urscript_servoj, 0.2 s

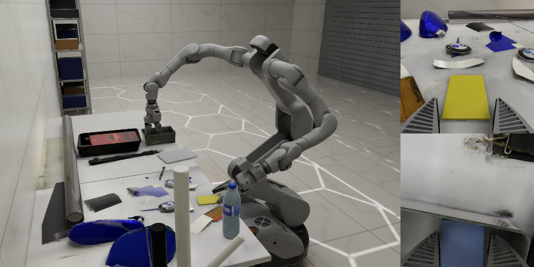R joints 55 -47 -144 -74 28 -2 54, 541 -379 27, 0 0 -100, 98 18 0, 74. L joints 94 17 -28 -118 -19 18 -26, 426 398 19, 87 -15 -47, -17 -99 0, 83. Camera 976 1689 831, -32 -88 -34, -94 34 0
servoj([0.9596, -0.8188, -2.5064, -1.2858, 0.4837, -0.0396, 0.9351]) # right
rq_move(98) # right
servoj([1.6459, 0.3033, -0.4931, -2.0538, -0.3386, 0.3055, -0.4581]) # left
rq_move(78) # left

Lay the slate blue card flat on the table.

servoj([0.9517, -0.8179, -2.5057, -1.2839, 0.4922, -0.0497, 0.9283]) # right
rq_move(97) # right
servoj([1.6664, 0.3097, -0.5392, -2.1570, -0.3751, 0.3984, -0.4488]) # left
rq_move(76) # left
